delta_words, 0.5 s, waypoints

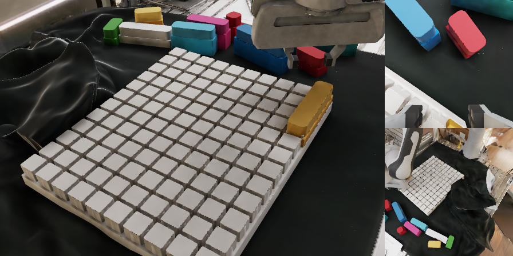R 178 348 568, 0 100 3, 100 0 0, 46. Camera 425, -4 65 76, 100 6 0

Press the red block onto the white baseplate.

R right 29 up 3 away 93 tipnear 2 ccw 35 tipright 1
